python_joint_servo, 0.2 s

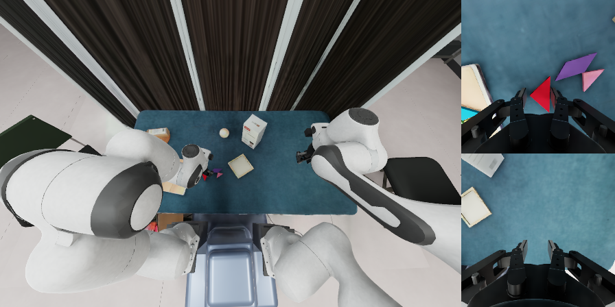R joints -144 41 131 -153 -34 119 -35, 358 -336 244, 0 0 -100, 6 -100 0, 36. L joints -9 10 -3 -163 5 173 -44, 344 167 18, 0 0 -100, -31 -95 0, 42. Camera 104 2 879, 40 1 -92, 3 -100 0
right.servo_j([-2.509, 0.715, 2.294, -2.674, -0.591, 2.073, -0.617])
right.gripper.move(0.036)
left.servo_j([-0.158, 0.183, -0.050, -2.838, 0.088, 3.017, -0.763])
left.gripper.move(0.042)

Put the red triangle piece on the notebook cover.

left.servo_j([-0.163, 0.172, -0.048, -2.849, 0.088, 3.019, -0.766])
left.gripper.move(0.001)
